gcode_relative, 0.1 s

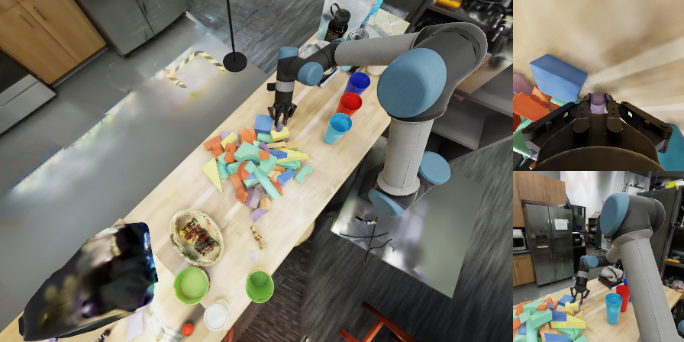R 547 -20 31, -23 48 -85, -69 -69 -21, 27. Camera 407 477 917, 14 -26 -95, -88 -47 0

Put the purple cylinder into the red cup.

G91 G1 X0.2 Y-0.8 Z1.2 A-0.5 B-0.5 C0.0 S0.3
